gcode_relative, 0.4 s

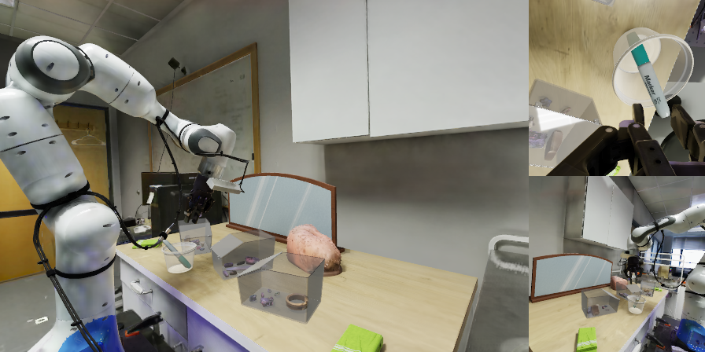R 338 109 170, -27 31 -91, -96 -15 23, 32. Camera -133 -703 352, 72 69 -4, 69 -72 -3

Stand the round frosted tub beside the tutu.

G91 G1 X11.7 Y0.9 Z-15.7 A-11.5 B-3.3 C-14.7 S32.3
